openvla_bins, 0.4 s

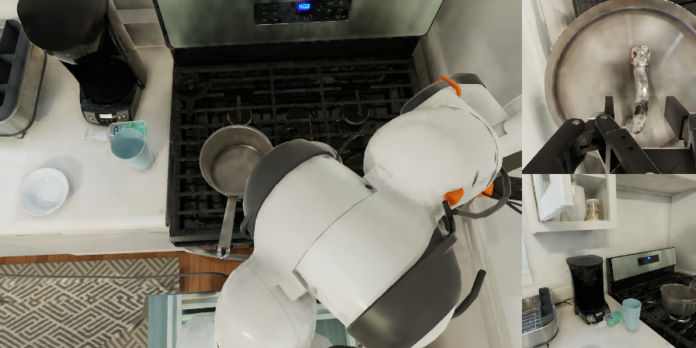R 449 -3 833, 0 31 95, -99 -12 4, 52. Camera 971, 0 -32 -95

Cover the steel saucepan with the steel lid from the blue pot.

128 128 129 128 128 128 36
